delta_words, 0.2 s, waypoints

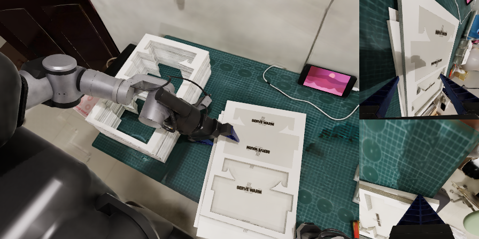R 206 784 -35, 0 99 16, -2 16 -99, 0. L 29 746 264, 64 76 -12, 75 -65 -15, 103. Camera 798, -14 89 43, 99 16 0

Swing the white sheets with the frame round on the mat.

R left 32 near 13 tipaway 1 cw 4 L right 11 up 2 away 14 tipnear 1 ccw 3 tipright 2
